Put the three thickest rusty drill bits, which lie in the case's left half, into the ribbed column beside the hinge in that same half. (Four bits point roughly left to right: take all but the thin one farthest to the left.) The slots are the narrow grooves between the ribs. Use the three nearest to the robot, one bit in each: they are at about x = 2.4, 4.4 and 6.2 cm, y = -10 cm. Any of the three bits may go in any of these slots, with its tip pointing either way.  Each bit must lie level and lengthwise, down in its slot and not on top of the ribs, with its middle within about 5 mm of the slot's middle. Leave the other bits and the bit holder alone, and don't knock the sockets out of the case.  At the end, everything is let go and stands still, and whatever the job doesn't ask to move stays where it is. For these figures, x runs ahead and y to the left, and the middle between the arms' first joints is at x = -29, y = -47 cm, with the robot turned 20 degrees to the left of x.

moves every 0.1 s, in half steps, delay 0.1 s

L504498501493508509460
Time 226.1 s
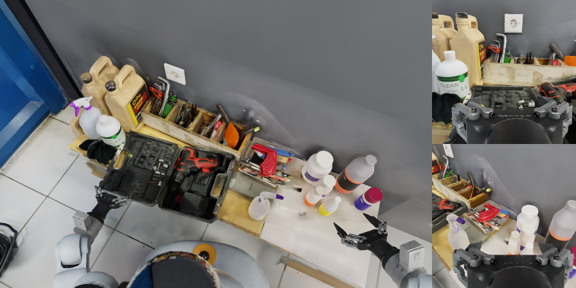C562 R608734314476561576596501529102e591690172 L417771361533527590594498466102e411748204

L507498505487516518460
L512486510479530534460
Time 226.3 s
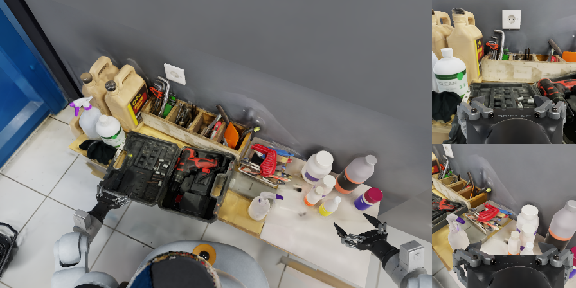C562 R608734314476561576596501529102e591690172 L418772361536532588593500462081e406747205

L516484513473540543460
L517476517472546547460
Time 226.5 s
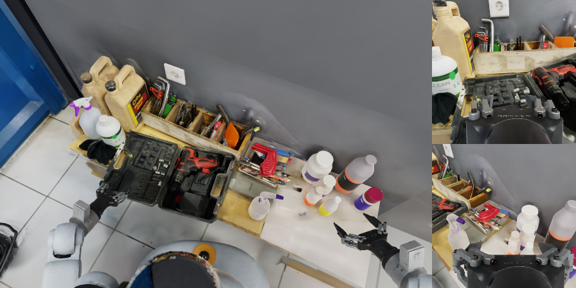C562 R608734314476561576596501529102e591690172 L419772361541546579587507451054e394744211

L519480515470546548465e332396634
L517484515470546550480e346366656
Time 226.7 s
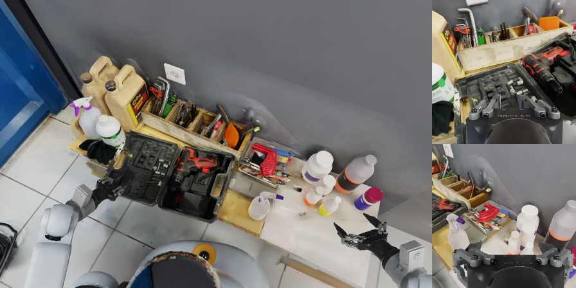C562 R608734314476561576596501529102e591690172 L421770362544561566576515436026e378736224

L515490514468546550491
L513490514468546550500
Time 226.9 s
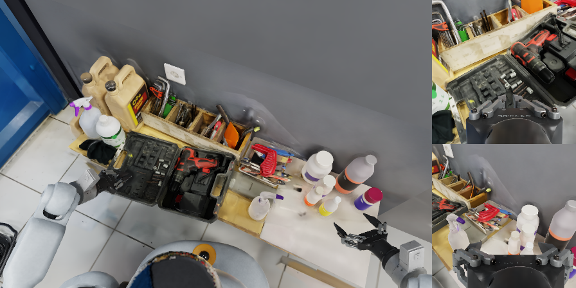C562 R608734314476561576596501529102e591690172 L424768363542575551561518422013e362721240

L498494513472548547500
L490500504477532534500e488376620
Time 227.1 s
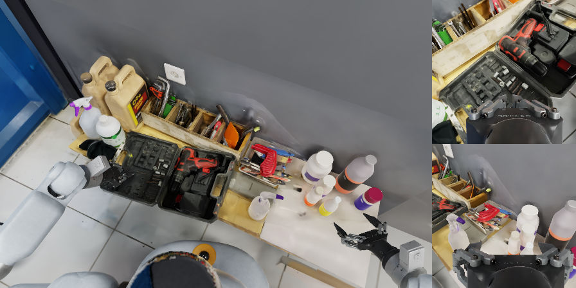C562 R608734314476561576596501529102e591690172 L427767364539584538546518413012e354704256

L477494508485514529500e492380583
L473490511478528538500e510372618
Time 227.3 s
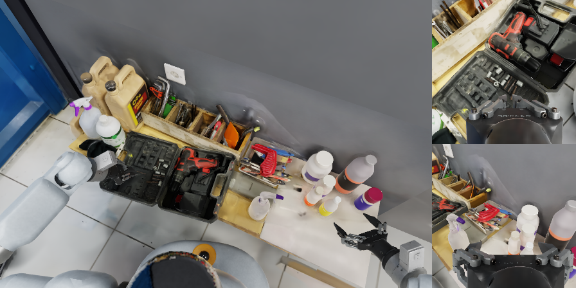C562 R608734314476561576596501529102e591690172 L429768365537588531538517409012e353698264

L467494508478518538500e516350607
L470490513471530554500e552300660
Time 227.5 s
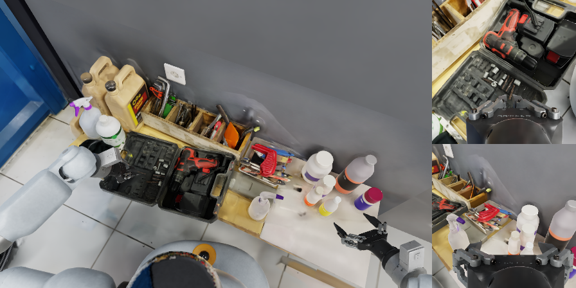C562 R608734314476561576596501529102e591690172 L431768365534590526532515406012e354693271

L466486516466538563500e578286682
L449480523464542573500e606278693
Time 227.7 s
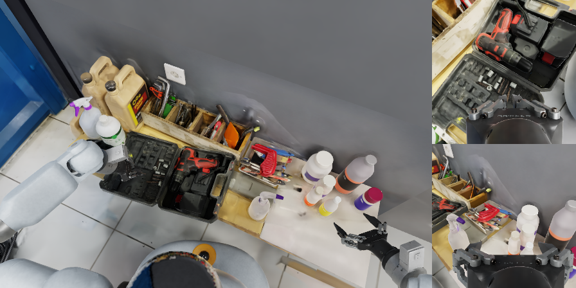C562 R608734314476561576596501529102e591690172 L436769364533592519524511404012e356688279

L427490535472536574500e612296672
L415504547481526566500e611332639
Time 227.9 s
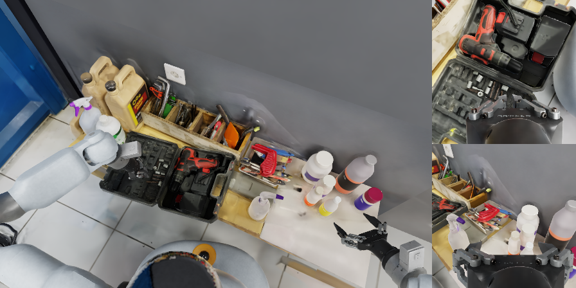C562 R608734314476561576596501529102e591690172 L440771363524597506511504401012e362678293

L429548549494512546500e585412595
L473594535501500516500
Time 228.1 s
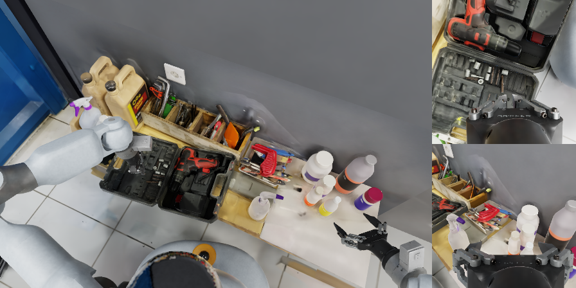C562 R608734314476561576596501529102e591690172 L433773368505600501502501400012e371666306

L500628502
L506626501
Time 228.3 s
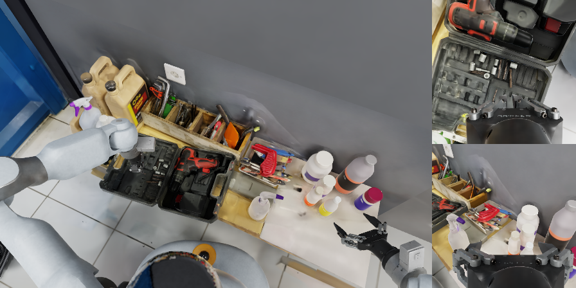C562 R608734314476561576596501529102e591690172 L432783370501600501502501400012e376667311

L507588503
L504556501
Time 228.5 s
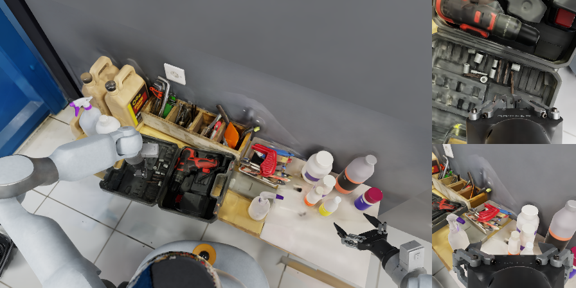C562 R608734314476561576596501529102e591690172 L432795371501600500502500400012e378672315

L503522508
L502508502e510494509
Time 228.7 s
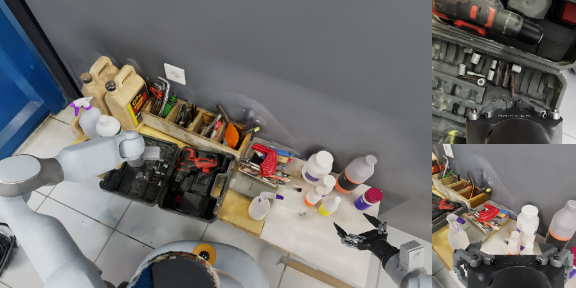C562 R608734314476561576596501529102e591690172 L433799371501600500502500400012e379674316

L502500502e507490505
L496498503
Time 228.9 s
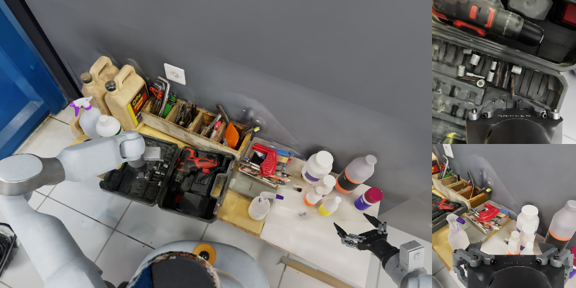C562 R608734314476561576596501529102e591690172 L433800371501600499503499400012e380674317

hold
hold
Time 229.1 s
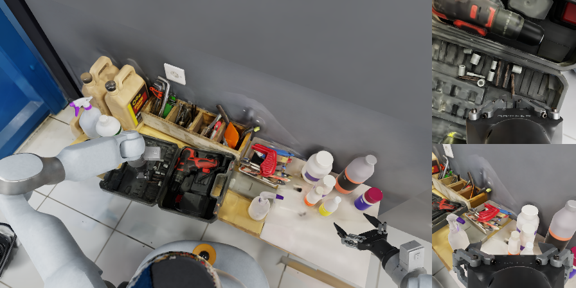C562 R608734314476561576596501529102e591690172 L433800371501600500502500400012e380674317

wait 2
L517502493
L534506486
L532514484
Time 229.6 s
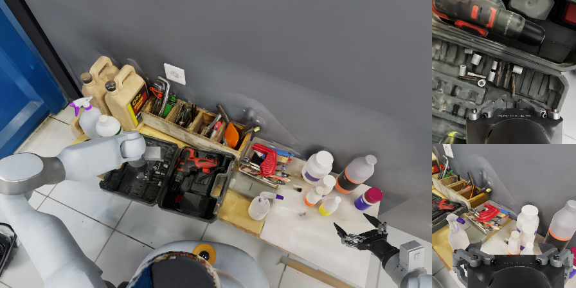C562 R608734314476561576596501529102e591690172 L434800371500600500503500400012e381674317

L516520489e519496515
L505520495e519490515
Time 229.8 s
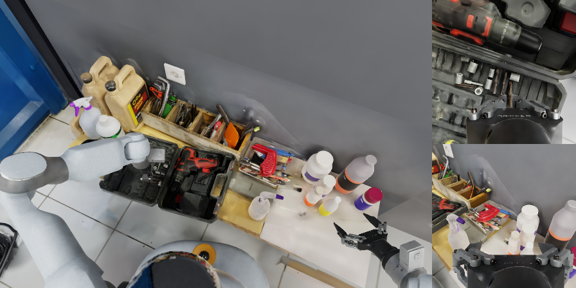C562 R608734314476561576596501529102e591690172 L438801369501600500502500400012e382674318

L496516501
L496510503
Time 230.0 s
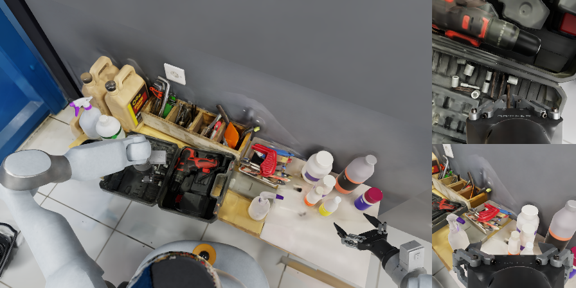C562 R608734314476561576596501529102e591690172 L438803369501600500502500400012e384673320

L498508500
L500506498500500500488e518480511
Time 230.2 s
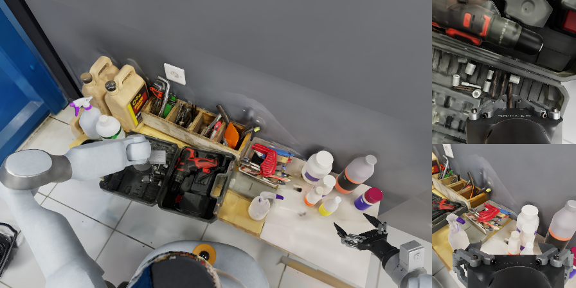C562 R608734314476561576596501529102e591690172 L438804369501600500502500400012e384673320

L500504498500500502488e520474513
L494498501501502504494
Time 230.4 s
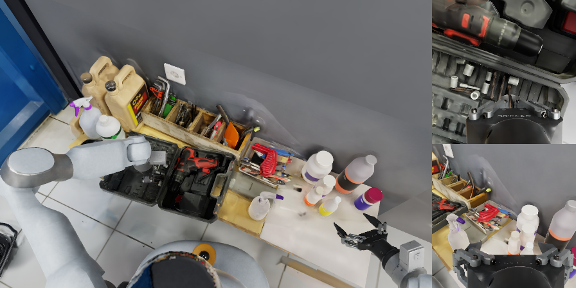C562 R608734314476561576596501529102e591690172 L438804369501600500503500400006e386672321

L498500500500500500495
L498486498500500500495
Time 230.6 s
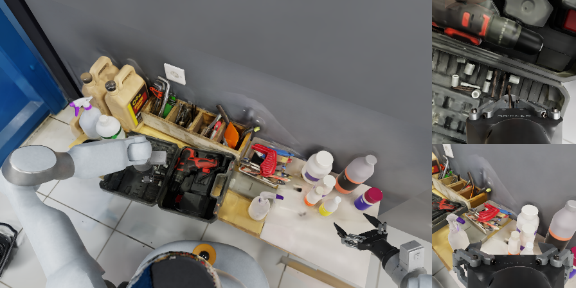C562 R608734314476561576596501529102e591690172 L438804369500600500502500400006e387670321

L498472498e513460502
L499462496500504498495e510448498
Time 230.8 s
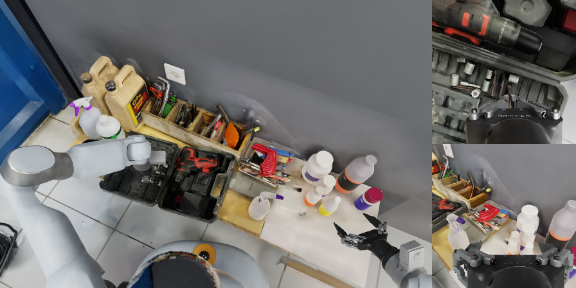C562 R608734314476561576596501529102e591690172 L438803369501600500503500400006e386669321

L497460494500508498495
L499480458497524484495
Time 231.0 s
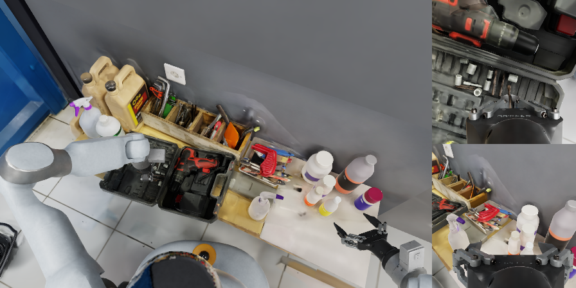C562 R608734314476561576596501529102e591690172 L438799369502600500501500400006e387664320

L502498427497542472495
L495514424494534477495
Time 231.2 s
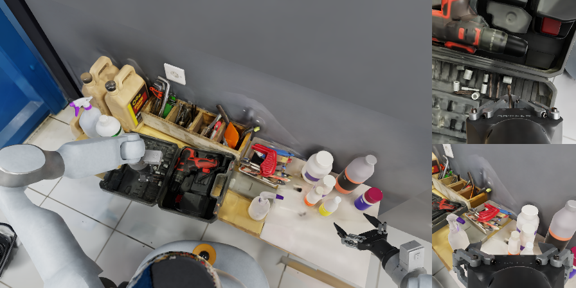C562 R608734314476561576596501529102e591690172 L438797365509600499488500401006e383663317

L499516447495522485495
L500510478499512492495
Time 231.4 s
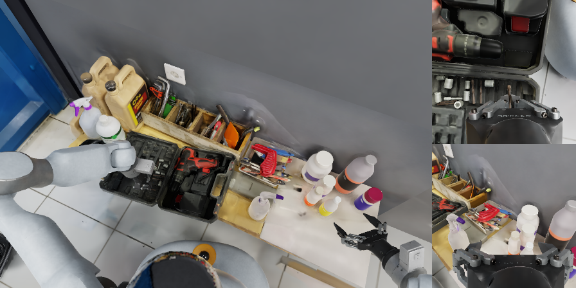C562 R608734314476561576596501529102e591690172 L438798358517599496477500403006e378663313

L498506490
hold
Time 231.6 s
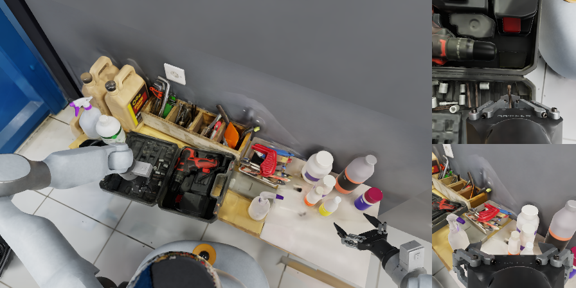C562 R608734314476561576596501529102e591690172 L438799356519598495474500403006e377663312

hold
hold
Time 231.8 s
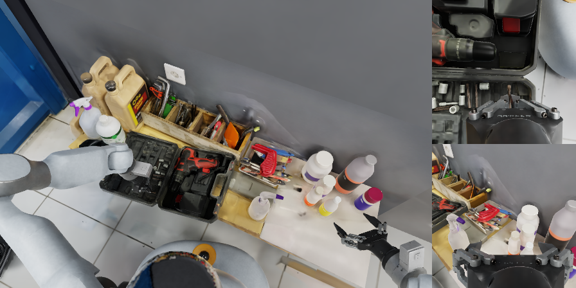C562 R608734314476561576596501529102e591690172 L438799356519598495474500404006e377664312

L504516497
L506530497499498496495
L503530495
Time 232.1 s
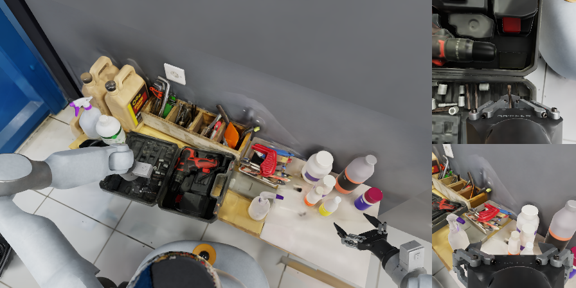C562 R608734314476561576596501529102e591690172 L439801356519598495474500404006e378664313

L498520500
L501508504
